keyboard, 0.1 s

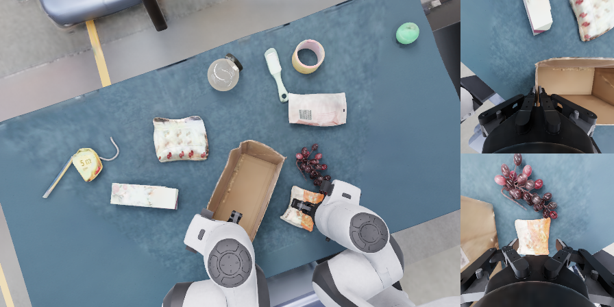R 236 899 -95, -4 100 2, 93 5 -36, 85. L -5 821 -144, -2 100 -3, 39 4 92, 5. Camera 952, 0 100 7, 100 0 0

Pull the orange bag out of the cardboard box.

R> f1 L> x5
